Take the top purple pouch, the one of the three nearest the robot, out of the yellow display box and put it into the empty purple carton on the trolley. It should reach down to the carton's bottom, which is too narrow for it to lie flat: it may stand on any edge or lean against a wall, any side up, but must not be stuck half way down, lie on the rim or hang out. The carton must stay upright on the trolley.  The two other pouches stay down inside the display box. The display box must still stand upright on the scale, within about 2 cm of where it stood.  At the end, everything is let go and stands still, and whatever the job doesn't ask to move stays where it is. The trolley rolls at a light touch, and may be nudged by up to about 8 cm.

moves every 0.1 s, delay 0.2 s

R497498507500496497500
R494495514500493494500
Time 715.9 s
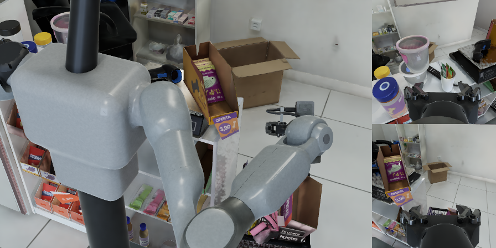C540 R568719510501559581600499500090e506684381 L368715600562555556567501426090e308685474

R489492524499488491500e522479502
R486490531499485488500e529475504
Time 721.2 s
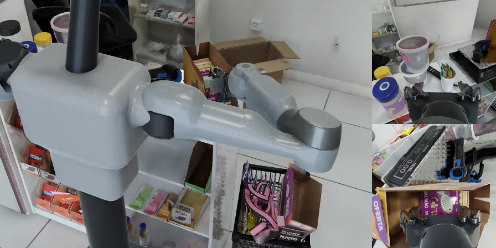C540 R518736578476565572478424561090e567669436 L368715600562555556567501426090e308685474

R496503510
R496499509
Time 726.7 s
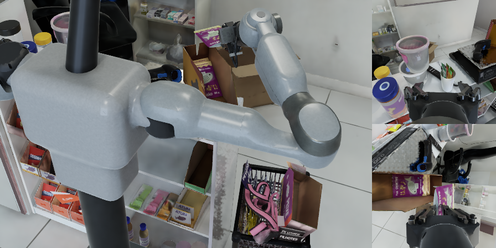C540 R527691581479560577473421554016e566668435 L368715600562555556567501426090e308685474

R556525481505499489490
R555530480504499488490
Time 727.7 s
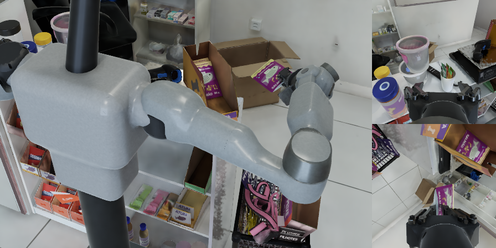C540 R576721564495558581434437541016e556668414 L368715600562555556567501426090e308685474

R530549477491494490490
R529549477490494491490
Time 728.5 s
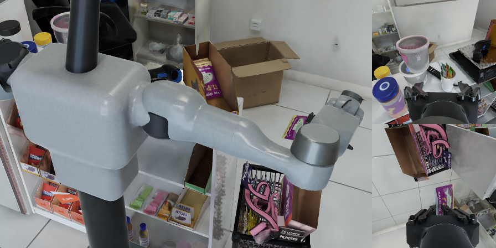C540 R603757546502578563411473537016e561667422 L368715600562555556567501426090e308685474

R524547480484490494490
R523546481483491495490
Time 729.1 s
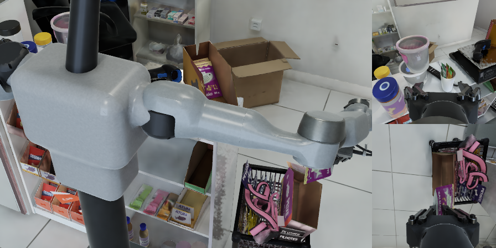C540 R619783533506594534403498524016e568671440 L368715600562555556567501426090e308685474

R501521500489497500490
R500516501492498500490
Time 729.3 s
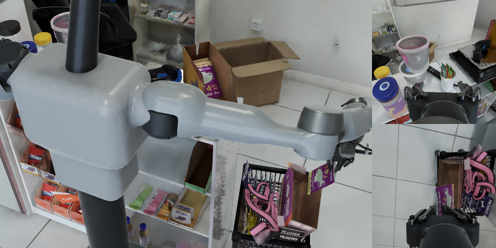C540 R622789531507597524402502520016e570672448 L368715600562555556567501426090e308685474

R499509500496499500490
R498505500
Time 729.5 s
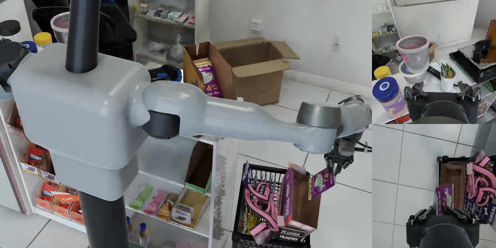C540 R622793531507598518402503519016e570674454 L368715600562555556567501426090e308685474

R498503499
R498503499
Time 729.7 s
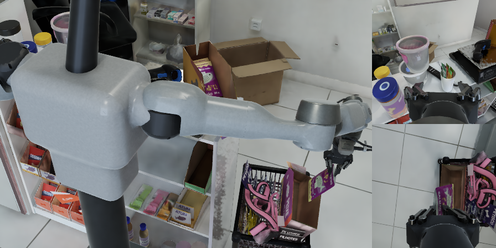C540 R622794531507599516402504518016e571674456 L368715600562555556567501426090e308685474

R498502499
R498502499
R499502500
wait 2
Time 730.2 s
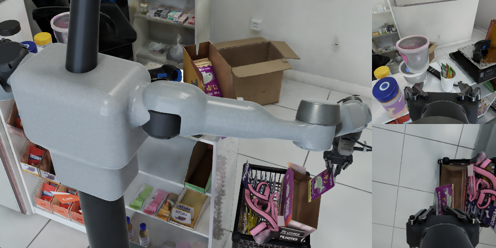C540 R622794531507599515402504518016e571674456 L368715600562555556567501426090e308685474

hold
hold
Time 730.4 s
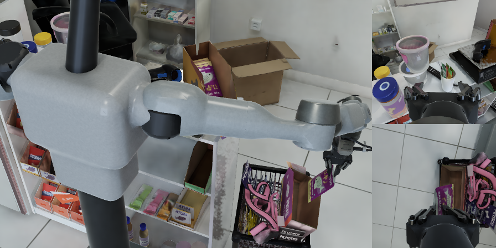C540 R622794531507599515402504518016e571674456 L368715600562555556567501426090e308685474

R498509500501500501490
R496517500502500502490
R492531499502500503490
R491540501502500504490
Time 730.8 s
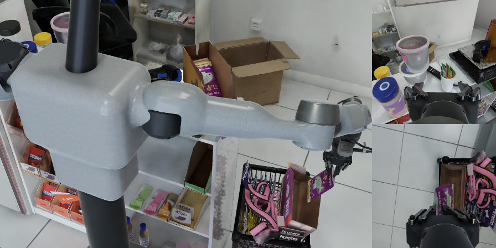C540 R622796532506598517402503518016e571675457 L368715600562555556567501426090e308685474

R489545500501500504490
R488546501501500503490
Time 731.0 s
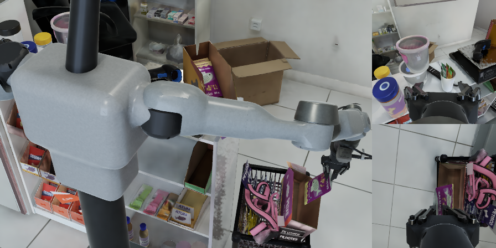C540 R620802532504598519402500518016e571677459 L368715600562555556567501426090e308685474

R487546501501500503490e497520526
R487545501e495522528
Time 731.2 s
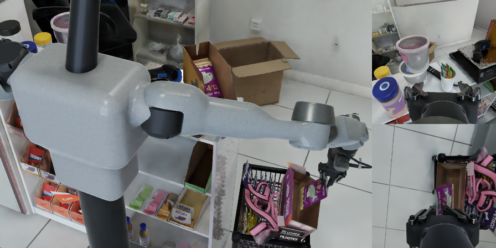C540 R619811533501598521402497518016e570681463 L368715600562555556567501426090e308685474

R488544502499500501490
R487544505
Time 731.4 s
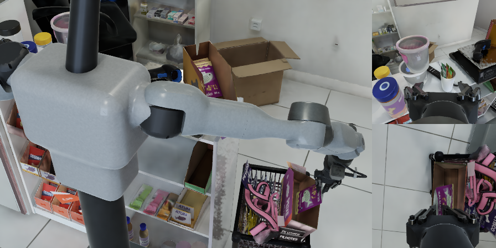C540 R616820533499597522402495519016e569685468 L368715600562555556567501426090e308685474

R487539504
R488533505500500501490
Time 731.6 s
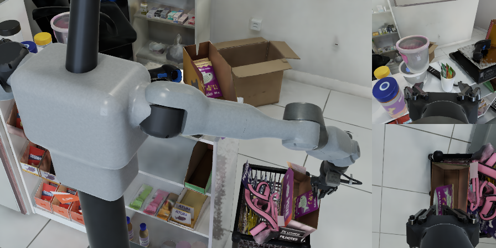C540 R614828534499597522402495519016e567690473 L368715600562555556567501426090e308685474

R491524505
R493519503
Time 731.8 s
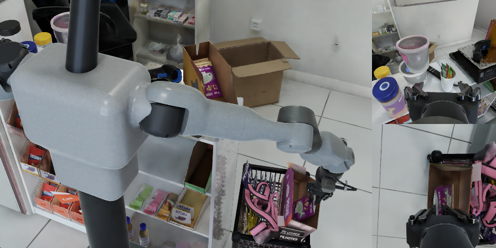C540 R612835534499598522402494519016e565696476 L368715600562555556567501426090e308685474

R495512504
R496508503
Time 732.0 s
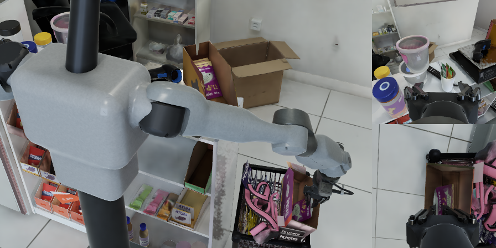C540 R611840535498598522402494519016e563700479 L368715600562555556567501426090e308685474

R498503503
R499501502
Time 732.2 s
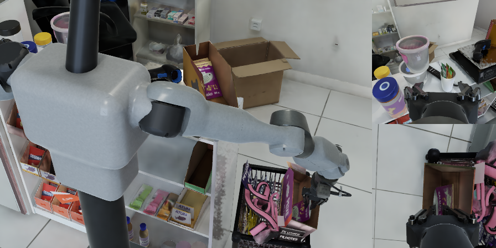C540 R610842535498598522402494519016e562702480 L368715600562555556567501426090e308685474

R500500502
hold
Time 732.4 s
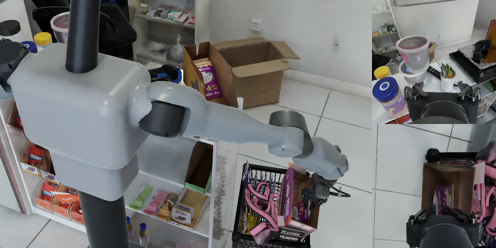C540 R610843535498598522402494519016e562703480 L368715600562555556567501426090e308685474

R500499502
R500499502
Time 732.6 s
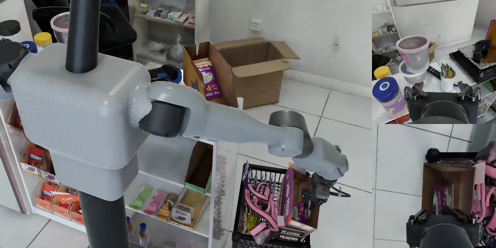C540 R610843535498598522402494519016e562703481 L368715600562555556567501426090e308685474

hold
R500499501501500500515
R500499501500500500515
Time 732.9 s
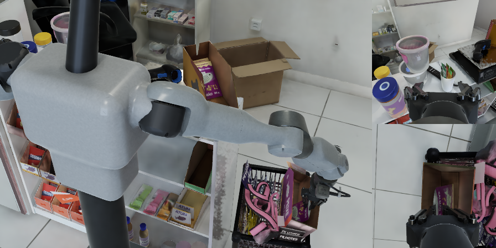C540 R609843535498598522402494519016e562703481 L368715600562555556567501426090e308685474

R501495498500500500512
R501490498
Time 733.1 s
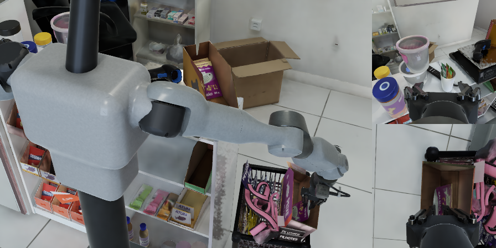C540 R609843536498597522402494519022e562703480 L368715600562555556567501426090e308685474

R501478495
R501469493
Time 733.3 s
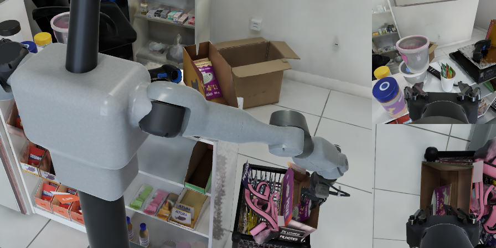C540 R609842536498597523402493519029e563701480 L368715600562555556567501426090e308685474

R502455492
R502447491
